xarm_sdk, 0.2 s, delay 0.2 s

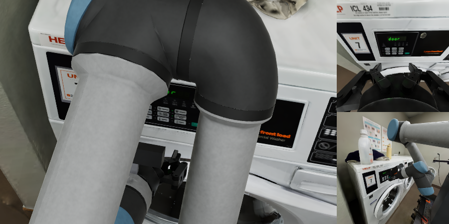R 443 98 -118, 79 -4 -62, -4 -100 1, 85. Camera 10 -24 782, 50 10 -86, 17 -98 -1
arm.set_servo_cartesian([443.3, 98.4, -118.1, 178.7, -51.9, -1.1])
arm.set_gripper_position(848)

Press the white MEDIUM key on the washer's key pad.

finish()
